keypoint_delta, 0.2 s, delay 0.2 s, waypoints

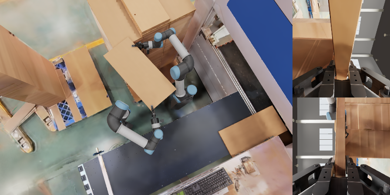R 55 1526 220, -20 0 98, 0 100 0, 18. L -132 1531 856, -99 0 -10, 0 -100 1, 17. Camera 1941, 0 98 20, 100 0 0

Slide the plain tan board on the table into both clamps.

R504493492500517501500482501 L504493492500517501500483501
